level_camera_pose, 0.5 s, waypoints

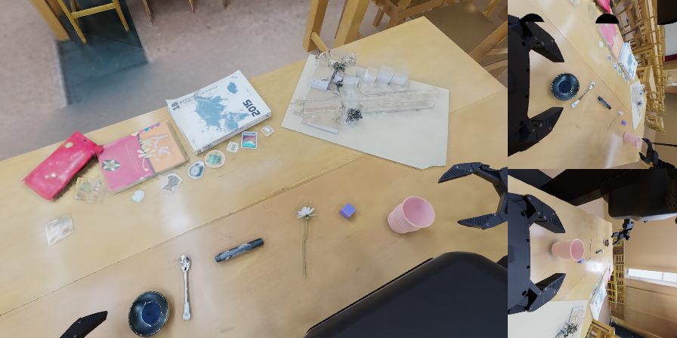R 467 635 212, -90 40 -15, -17 -2 98, 100. L -265 674 -55, 38 70 60, 84 0 -54, 108. Camera 741, 0 90 43, 100 0 0
R617659303410540485483498598100 L434668236538570560584500446108

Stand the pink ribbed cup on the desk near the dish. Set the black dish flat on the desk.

R599668297409540492491500600100 L440678243539571559583501445108
